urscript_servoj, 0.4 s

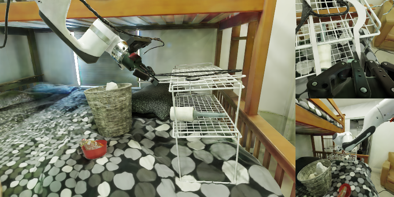R joints 15 23 9 -97 -62 107 -67, 682 79 351, 34 -74 -58, -90 -44 4, 10. Camera 222 -480 511, 57 76 -30, 80 -60 -1
servoj([0.2652, 0.4011, 0.1634, -1.6996, -1.0851, 1.8629, -1.1662])
rq_move(225)

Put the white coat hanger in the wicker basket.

servoj([0.2640, 0.3957, 0.1699, -1.6423, -1.0280, 1.7898, -1.2904])
rq_move(255)
